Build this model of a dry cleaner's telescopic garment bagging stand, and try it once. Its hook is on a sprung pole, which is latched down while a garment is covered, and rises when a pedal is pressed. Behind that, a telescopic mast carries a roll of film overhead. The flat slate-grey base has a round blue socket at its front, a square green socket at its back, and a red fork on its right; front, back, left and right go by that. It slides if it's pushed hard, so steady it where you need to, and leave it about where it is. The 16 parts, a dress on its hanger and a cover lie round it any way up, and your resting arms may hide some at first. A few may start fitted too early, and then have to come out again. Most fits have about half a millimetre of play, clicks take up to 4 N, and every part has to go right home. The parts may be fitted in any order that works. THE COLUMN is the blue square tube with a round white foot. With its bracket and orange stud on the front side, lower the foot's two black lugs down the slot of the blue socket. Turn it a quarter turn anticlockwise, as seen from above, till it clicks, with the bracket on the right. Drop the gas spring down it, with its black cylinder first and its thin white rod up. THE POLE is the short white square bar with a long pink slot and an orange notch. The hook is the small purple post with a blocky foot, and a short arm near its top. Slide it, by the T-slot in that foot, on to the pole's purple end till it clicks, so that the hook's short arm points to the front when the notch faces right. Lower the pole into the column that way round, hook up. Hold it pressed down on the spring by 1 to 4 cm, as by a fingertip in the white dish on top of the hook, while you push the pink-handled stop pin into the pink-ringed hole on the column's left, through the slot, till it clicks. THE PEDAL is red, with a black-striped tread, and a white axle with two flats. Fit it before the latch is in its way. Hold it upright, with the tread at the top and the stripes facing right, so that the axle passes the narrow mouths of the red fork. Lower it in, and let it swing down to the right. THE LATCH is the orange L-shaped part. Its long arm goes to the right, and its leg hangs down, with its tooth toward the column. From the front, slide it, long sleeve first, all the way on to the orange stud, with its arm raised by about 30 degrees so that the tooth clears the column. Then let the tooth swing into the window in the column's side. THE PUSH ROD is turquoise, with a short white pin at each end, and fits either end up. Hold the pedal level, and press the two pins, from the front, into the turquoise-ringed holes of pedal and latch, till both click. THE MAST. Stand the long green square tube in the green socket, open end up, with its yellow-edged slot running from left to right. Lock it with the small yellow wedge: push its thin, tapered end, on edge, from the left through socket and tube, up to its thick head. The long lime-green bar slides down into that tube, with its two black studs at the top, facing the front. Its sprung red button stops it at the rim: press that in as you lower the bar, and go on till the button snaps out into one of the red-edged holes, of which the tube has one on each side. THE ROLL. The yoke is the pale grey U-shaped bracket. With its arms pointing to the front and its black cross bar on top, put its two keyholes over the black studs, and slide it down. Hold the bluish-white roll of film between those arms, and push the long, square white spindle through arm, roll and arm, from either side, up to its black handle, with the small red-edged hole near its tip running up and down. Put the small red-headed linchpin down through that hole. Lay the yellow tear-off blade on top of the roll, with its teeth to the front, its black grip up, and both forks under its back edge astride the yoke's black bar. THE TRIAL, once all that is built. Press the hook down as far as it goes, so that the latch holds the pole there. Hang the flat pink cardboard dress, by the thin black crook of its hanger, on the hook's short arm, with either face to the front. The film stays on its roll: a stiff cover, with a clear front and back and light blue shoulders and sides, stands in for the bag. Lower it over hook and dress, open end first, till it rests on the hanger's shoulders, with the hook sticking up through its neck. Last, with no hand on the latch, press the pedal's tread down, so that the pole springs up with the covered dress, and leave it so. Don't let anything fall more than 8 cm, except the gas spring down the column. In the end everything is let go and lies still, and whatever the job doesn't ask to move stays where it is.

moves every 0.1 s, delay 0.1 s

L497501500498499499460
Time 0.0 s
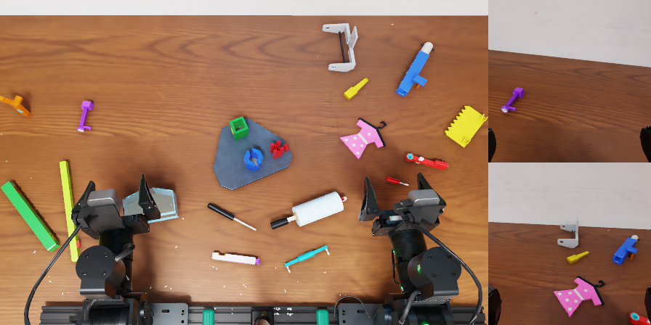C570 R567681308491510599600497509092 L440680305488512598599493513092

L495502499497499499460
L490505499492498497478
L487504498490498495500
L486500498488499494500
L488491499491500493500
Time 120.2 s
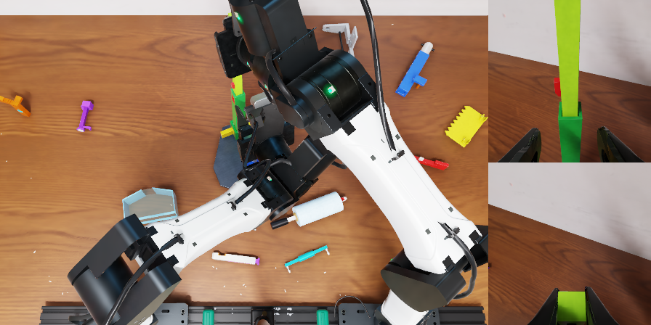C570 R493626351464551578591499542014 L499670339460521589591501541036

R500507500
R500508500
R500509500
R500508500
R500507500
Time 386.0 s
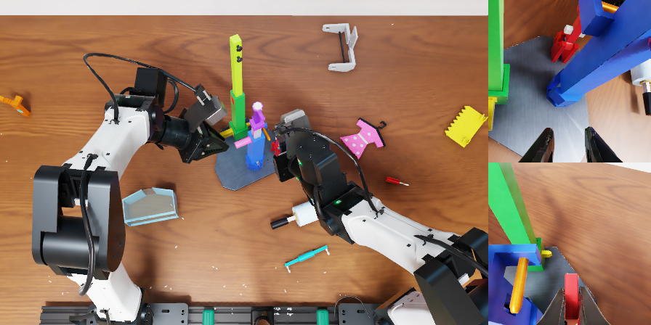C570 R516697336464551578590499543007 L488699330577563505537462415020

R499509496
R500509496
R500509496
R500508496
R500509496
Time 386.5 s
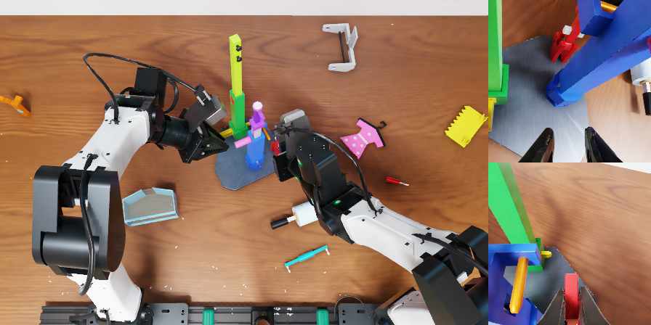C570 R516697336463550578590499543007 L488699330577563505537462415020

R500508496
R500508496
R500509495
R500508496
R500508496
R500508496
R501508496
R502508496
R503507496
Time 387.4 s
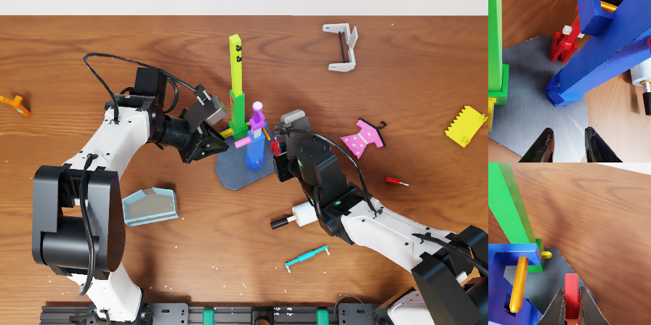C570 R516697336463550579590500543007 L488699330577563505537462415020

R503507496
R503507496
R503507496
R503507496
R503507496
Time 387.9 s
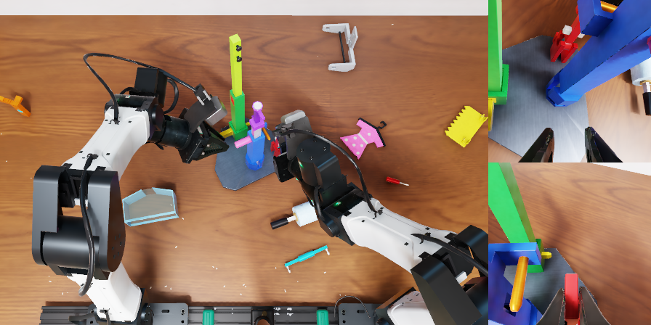C570 R516697336463549579590500543007 L488699330577563505537462415020

R502506496
R502506496
R502506497
R502506497
R502506497
R502506497
R502505497
R501501500499500500494
R500496503500500500494
R501497504
R501496505499499500494
R500496505498498499494
R498495504
R499494504
R498492505
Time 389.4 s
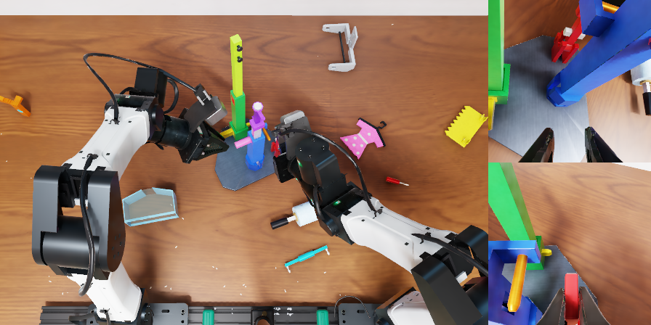C570 R516698336464551578590499543007 L488699330577563505537462415020

R498492505
R498492505
R498492505
R498493504
R498493503
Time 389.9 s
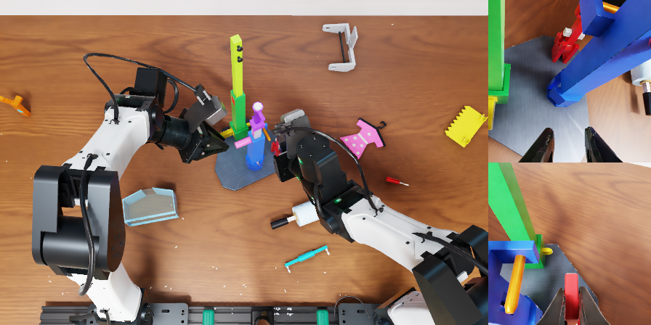C570 R516698336463553576590500544007 L488699330577563505537462415020

R499493503
R499493503
R499494503
R499494503
R499494503
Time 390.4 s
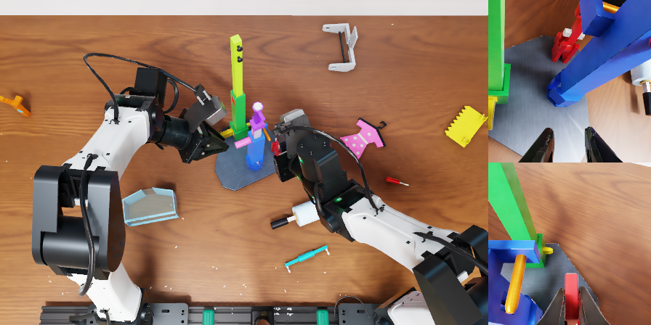C570 R516699336462553576589500545007 L488699330577563505537462415020

R499494503
R499494502
R499494502
R499495502
R499495502
R499495502
R499495502
R499495502
R499495502
R499495502
R499496502
R499496502
R499496501
R500500500
R500503500500500500494
R500504499
R500505499
R500507499
R499509498
R498511497499499500494
R499514496
R499516495
R499516495498499498494
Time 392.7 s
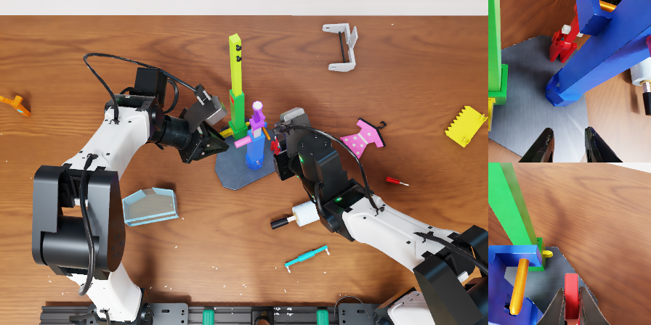C570 R516697337462551577589500545007 L488699330577563505537462415020

R500517495497499498494
R500517494497499498494
R500517494497499498494
R500517494497499498494
R500516494497499498494
R500516494496499498494
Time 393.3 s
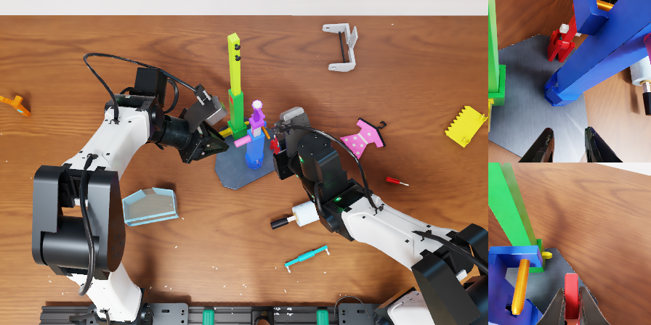C570 R515697337461550578589499545007 L488699330577563505537462415020

R501516493496500498494
R501516493496500498494
R502509497497500499494
R503502501499500499494
R502503500498499499494
R502504500497498499494
R502505500498499499494
R502506500
R502507500
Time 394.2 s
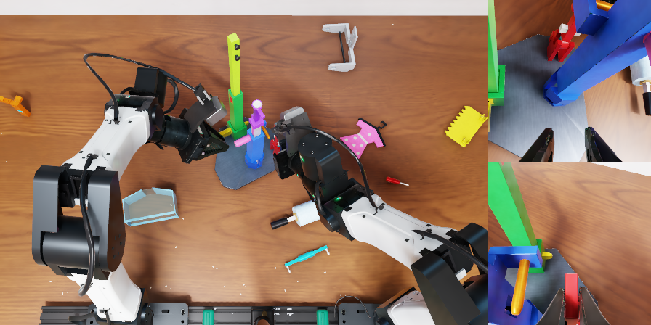C570 R515697337461550577589500546007 L488699330577563505537462415020

R502509500
R502509500
R502509499
R502508499
R503507499
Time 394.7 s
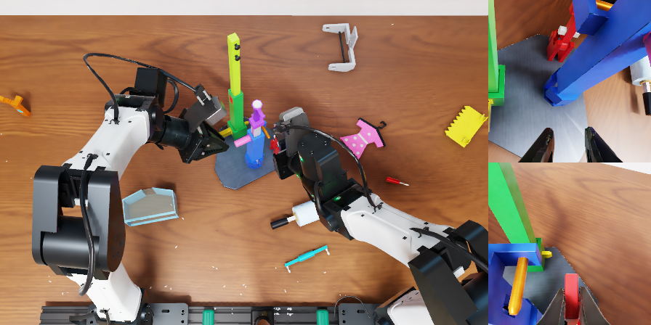C570 R515698338461550577589499546007 L488699330577563505537462415020

R503507499
R502507499
R503507499
R503506499
R503506499
R503506499
R503505499
R502505498
R502504498
R502504498
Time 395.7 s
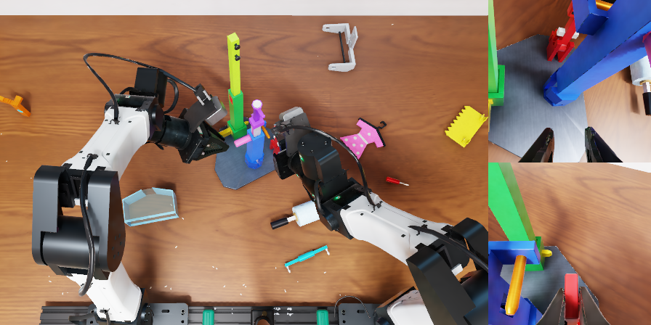C570 R515699338460550577589500546007 L488699330577563505537462415020

R502503498
R501503498
R501503498
R501503498
R501503498
R501503498
R501503498
R501503498
R501502499
R501502499
R501502499
R501502499
R501502499
R501503499
R501505499
R501507499
R501508499
R501510499
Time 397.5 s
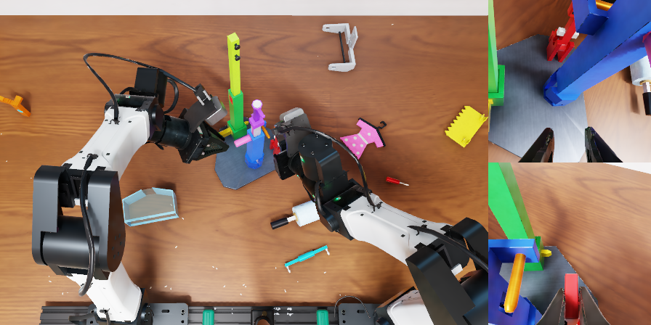C570 R515699338460550577589500546007 L488699330577563505537462415020

R501510499
R501509499
R501507499
R501506499
R501506499
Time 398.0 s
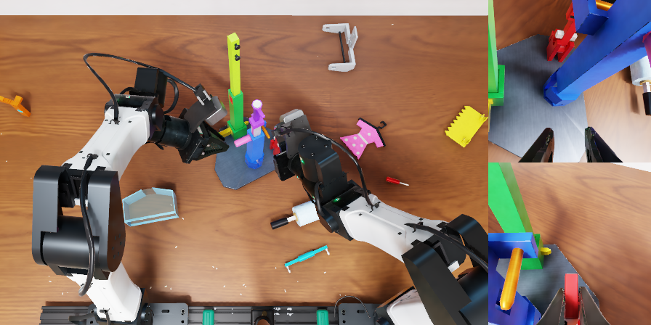C570 R516700338460550577589500546007 L488699330577563505537462415020

R501506499
R501505499
R501504499
R501504499
R501503499
R501503499
R501503499
R501503499
R501505500
R501507500
R501508500
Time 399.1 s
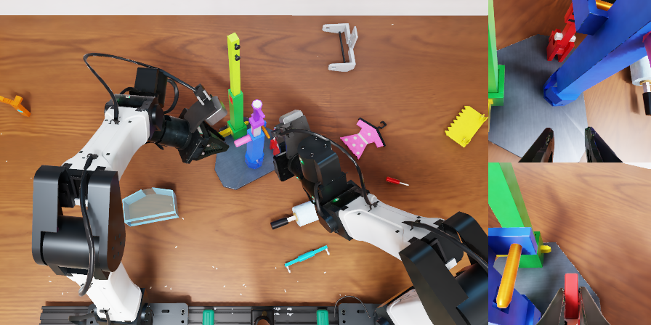C570 R515702338460550577589500546007 L488699330577563505537462415020

R501506500
R500504501
R500504501
R500504501
R500504501
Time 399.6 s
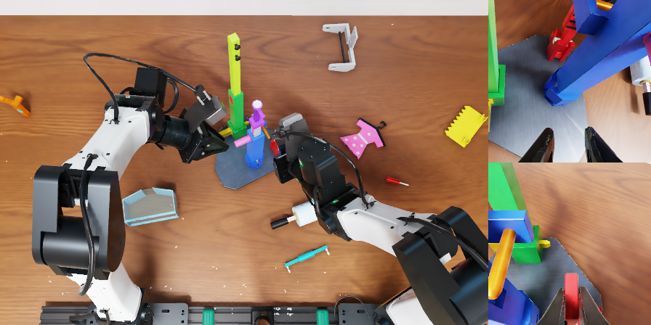C570 R516704337460550577589500546007 L488699330577563505537462415020

R500504501
R500504501
R500504501
R500504501
R500504501
R500504501
R500501501499500501494
R500498502500500503494
R501498502498500506494
R502498503496500509494
R503498503495500511494
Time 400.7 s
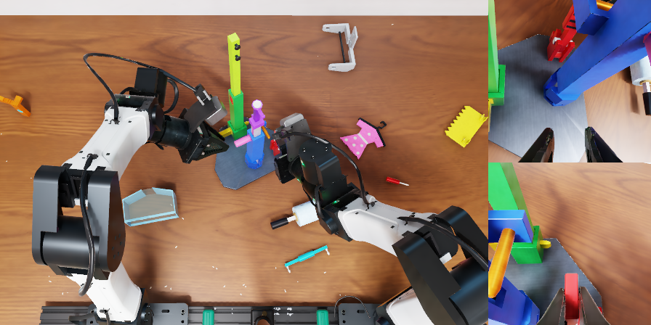C570 R516704337459550576588502547007 L488699330577563505537462415020

R504498504494500513494
R504499504494500513494
R504499504494500514494
R504500503494501514494
R504500503493501513494
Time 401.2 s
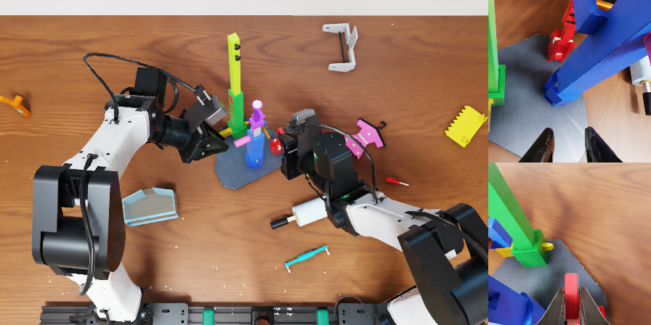C570 R518704338450549572586519547007 L488699330577563505537462415020

R504500504493501514494
R504500504493501514494
R504500504493501514494
R504501504493501513494
R503501503493501513494
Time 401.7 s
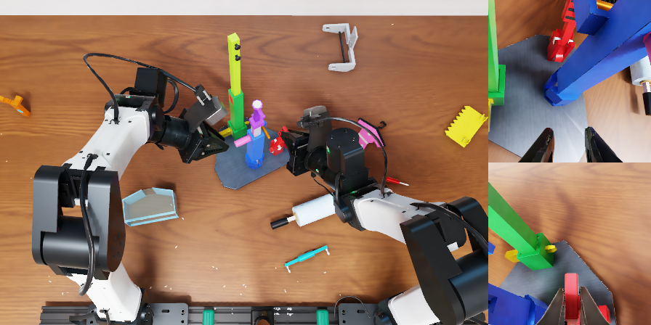C570 R519704339444547568583535544007 L488699330577563505537462415020

R503501503493500513494
R503501503493500513494
R503501503493500514494
R503501503493500513494
R503501503493500512494
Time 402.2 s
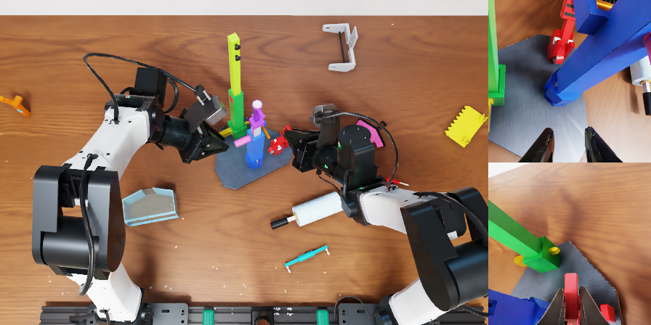C570 R521705340437543565576551541007 L488699330577563505537462415020

R502501502495500510494
R501500502496500508494
R500500501497500505494
R499499501498500503494
R499499502
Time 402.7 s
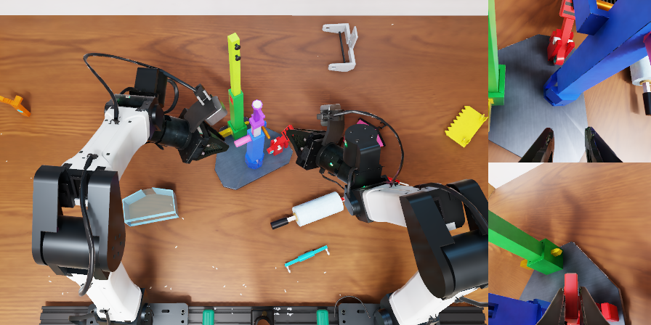C570 R522706341434540563571560537007 L488699330577563505537462415020

R499499502
R499499502
R499499502
R499499502
R499499502
R500499501500500501514
R500500500500500500512
R500499501500500500509
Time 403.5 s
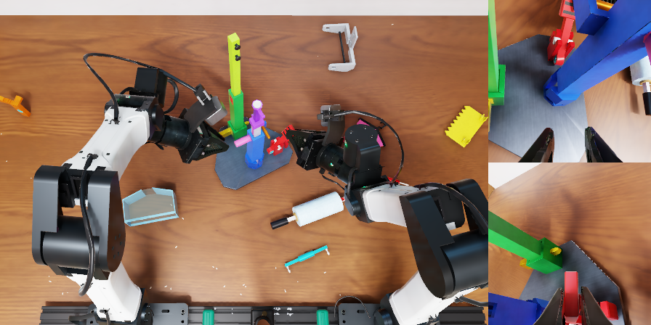C570 R523708340434542562572560535014 L488699330577563505537462415020

R497486508505500501500
R497481510507500502500
R497481510507500502500
R496481510507500502500
R497482509506500502500
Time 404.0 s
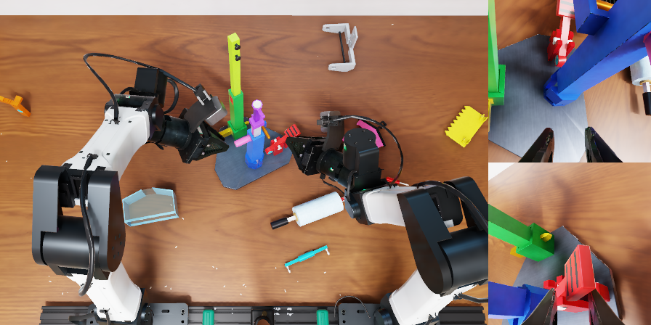C570 R523710338434544561572561533019 L488699330577563505537462415020

R497484508505500501500
R497485508505500501500
R497486507504500501500
R497489505503499501500
R498493503
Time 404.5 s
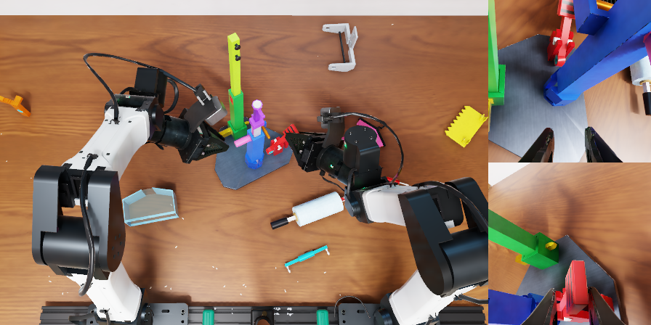C570 R523707340434541563572560535019 L488699330577563505537462415020

R499498500
hold
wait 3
R501500498 L495500502500497501500
R503499498 L490500504500495501500
R507496493 L480501506500489502500
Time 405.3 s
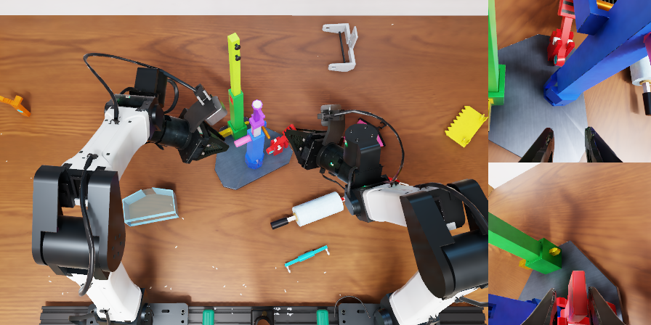C570 R523706341434541563571560536019 L488699330577563505537461416020

R512495489 L471501508500483504500
R516495483 L463498509499478505500
R518498478 L460495510500476506500
R515501478 L457496511499474506500
R511502482 L455498511498473507500
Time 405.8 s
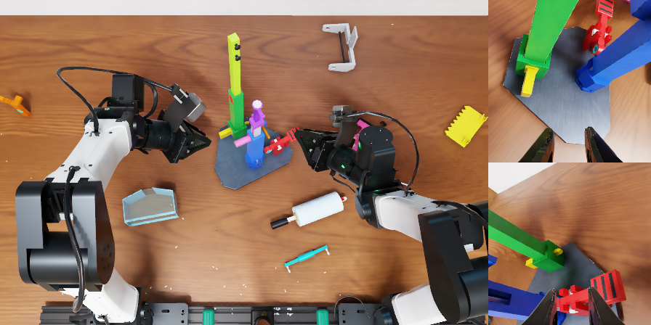C570 R528700337435540565571561535019 L475700334571567524559464427020

R506506486 L455499511497472507516
R503509489 L454499511498472507516
R502511491 L453499511498471507508
R502511491 L452499510498471507500
R502511492 L452499510498470507500
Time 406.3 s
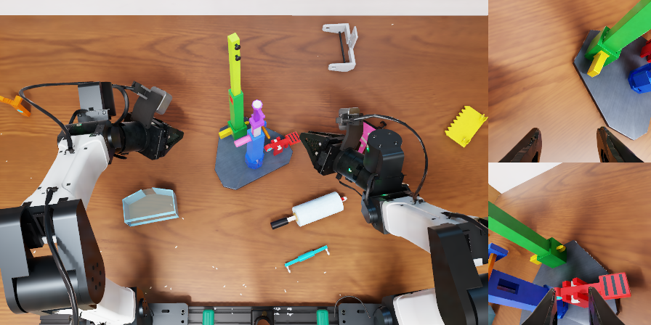C570 R529699336434539564571560536019 L460700338556572542580467450035

R501508494 L451499510499470507500
R501505497 L451499510499470507500
R501504498 L450499509498470507500
R500503499 L449498509499470507500
R500502499 L448497510499469507500
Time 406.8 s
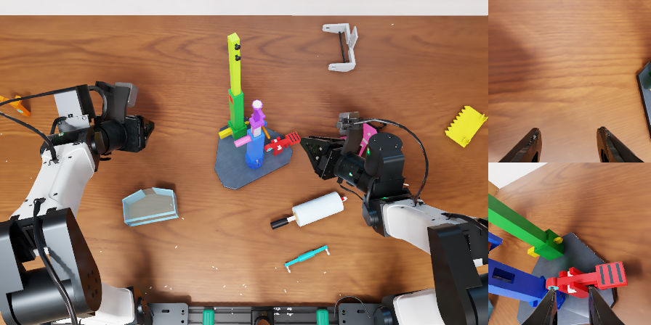C570 R530701334434540563571560536019 L443701342533576555594473481035

L448497510500469507500
L447496510500469507500
L446496510500469508500
L445496512500469508500
L444495515500468508500
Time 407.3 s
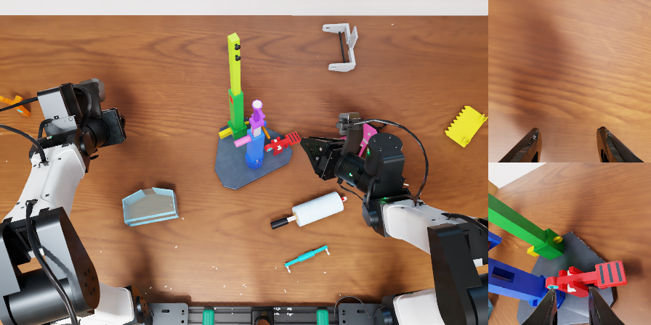C570 R530701334434541563571560536019 L426702345507579560597480515035

L442494516501468509500
L442492516501468509500
L441492515502468509500
L441492514502468509500
L441493512501467509500
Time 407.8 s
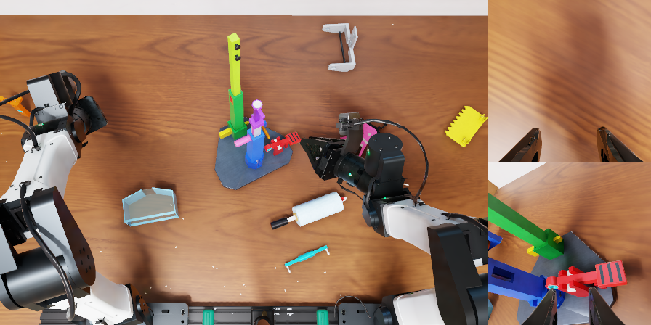C570 R530701334434541563571560536019 L409702350481580557587487547035

L442492511501467510500
L442492509501467510500
L442492508501467510500
L441492507501467510500
L443491506501468510500
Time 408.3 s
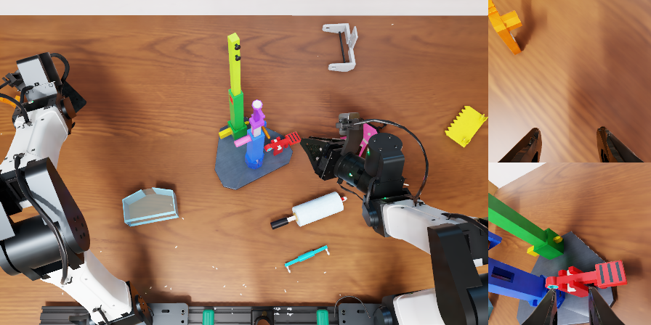C570 R530702334434541563571560536019 L391703355456579544566495575035

L448491505501470509500
L457491503502475509500
L462491502503479508500
L467491500502481508500
L469492500501483507500
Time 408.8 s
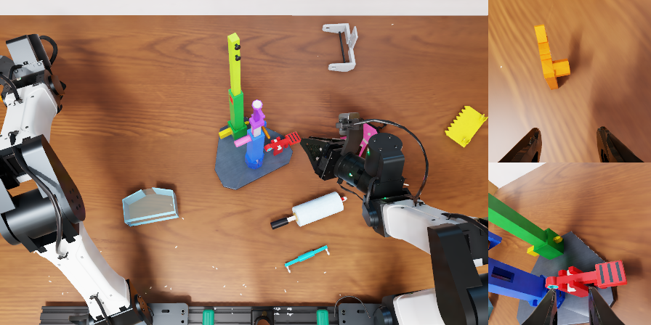C570 R530702334434541563571560536019 L377702358441576527541500591035

L473493500501485507500
L476494500501487506500
L479494499501489506500
L479494499501490505500
L479494498501490505500
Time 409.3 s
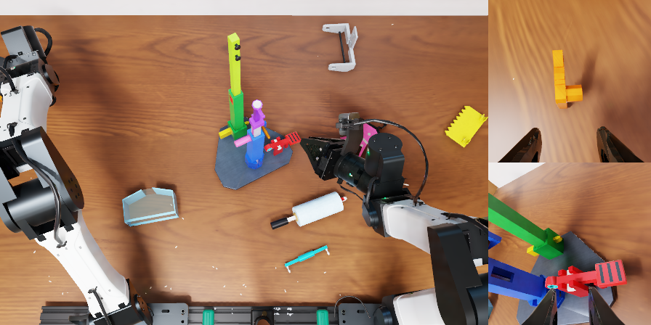C570 R530702334434541563571560536019 L372702359436574520531501595035

L479494499501490505500
L482494498500491505500
L485495498500493505500
L487495498501495505500
L488495498501495505500
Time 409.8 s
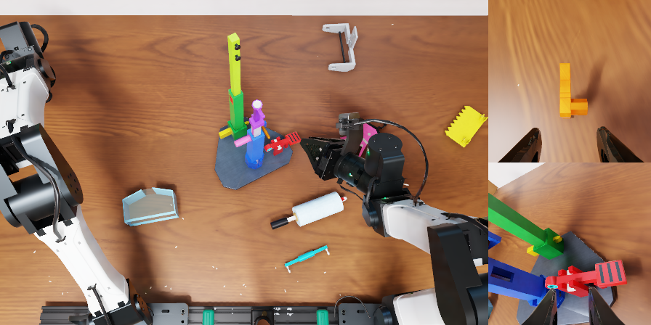C570 R530702334434541563571560536019 L369702359434574517526501596035

L488495498500496505500
L488495498500496504500
L490496499501496504500
L494497499501497503500
L497498500
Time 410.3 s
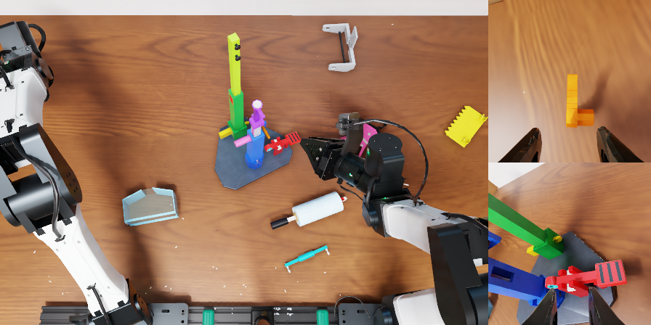C570 R530702334434541563571560536019 L367701359432571515523502597035

hold
hold
hold
L498502502
L496505502499501500500
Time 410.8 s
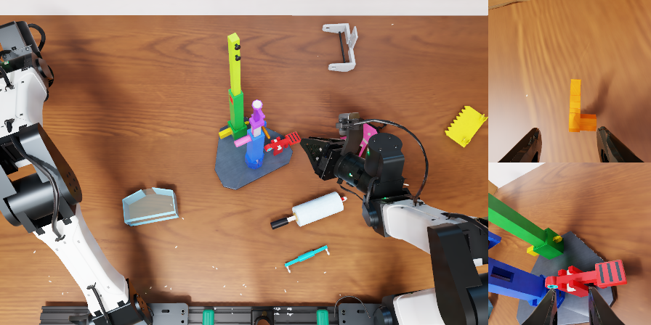C570 R530702334434541563571560536019 L366701359430570514522502598036

L491512503499502499500
L487517504499504499500
L486519503499504499500
L489518503498505498500
L495514502498505498500
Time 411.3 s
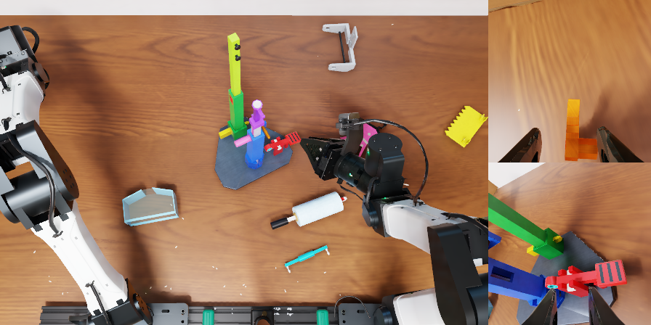C570 R530702334434541563571560536019 L361705360429569515521500598036

L496512503498504498500
L497510504498504498500
L496511504498503498500
L498508503499503498500
L498506503499503498500
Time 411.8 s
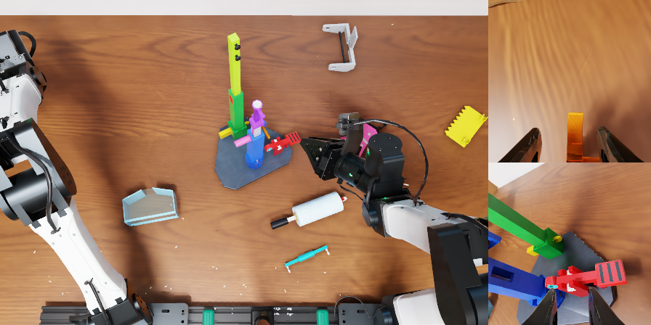C570 R530702334434541563571560536019 L358709361430570515523501597036

L497506503500503498500
L496507503499503498500
L497508502499503498500
L498507502499503498500
L501505502499503498500
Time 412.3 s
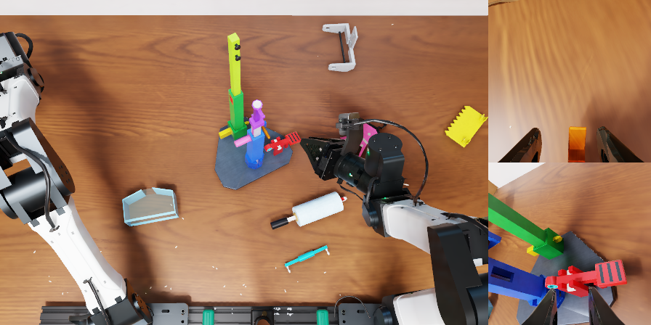C570 R530702334434541563571560536019 L356711361430570515523501597036

L501503503499503498500
L502502502499503499500
L502502502499503499500
L503503501499503498500
L503503500499503498500
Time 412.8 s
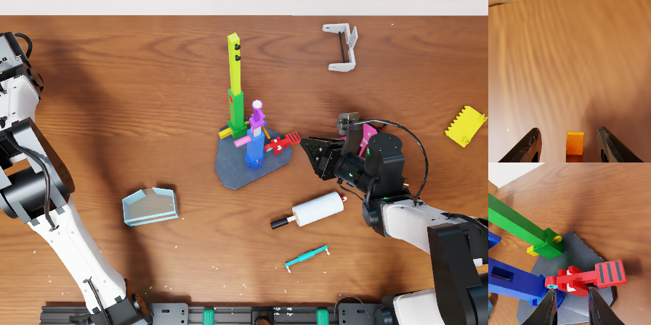C570 R530702334434541563571560536019 L356711362430570516523501597036

L502503500
L502503500
L501502499
L501501499
L500501498
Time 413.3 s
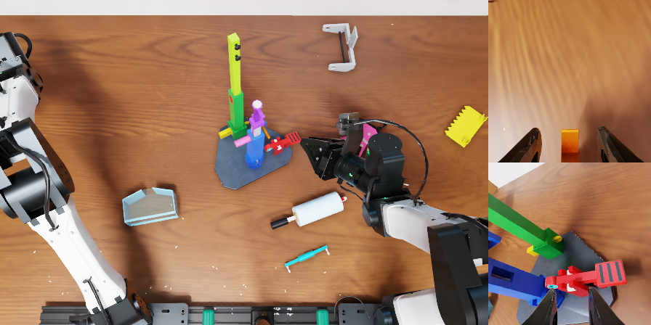C570 R530702334434541563571560536019 L356712362432571517526501597036

L500501498
L500501498
L501501498
L501501499
L501501499
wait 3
L501500499500500500465
L501500499500500500465
L501499499500500500488
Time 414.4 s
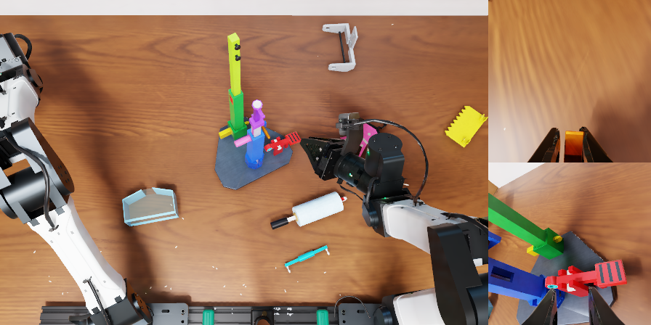C570 R530702334434541563571560536019 L356712362432571517526501597011

L501500499499500500491
L501499499500500500491
L501500499500500500491
hold
hold
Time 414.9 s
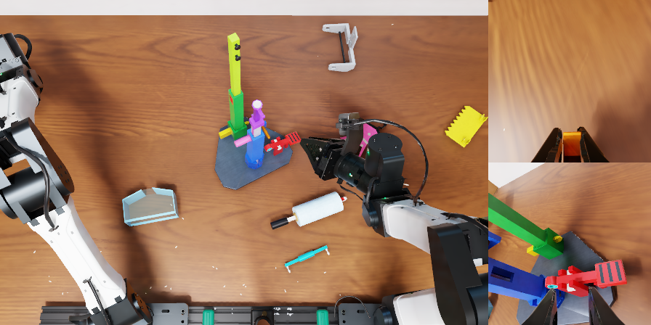C570 R530702334434541563571560536019 L356712362432571518526501597010

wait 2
R494497495498501501500 L500497500
R489493490496501503500 L499494501
R482484482493503506521 L503487501
R475473479492505509521 L506479501500500499491
R476471480492506510510 L507475502500500498491
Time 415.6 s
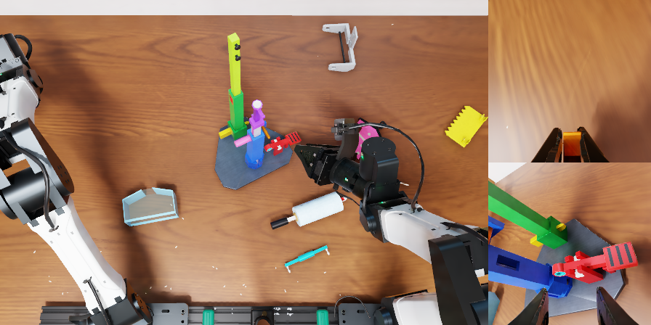C570 R526702329433545560570564531034 L357712361432572516525503597010

R478473481490508511500 L512472502502499496491
R479475479488510511500 L517468503504498493491
R477473478488510511500 L522465504506497492491
R477470479489510512500 L526463507509496491491
R476469481489511513500 L529462507510495489491
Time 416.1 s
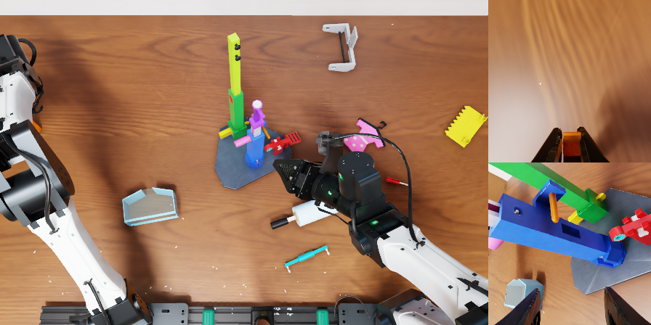C570 R515694317432548555565574515039 L364713352442582504524512596010

R475466483489511513500 L530462506511494489491
R474461484489512514500 L531463506511493488491
R473457485491512515500 L533466505510493487491
R474457486491512515500 L533469505509493487491
R475459486491512514500 L534470505509493486491
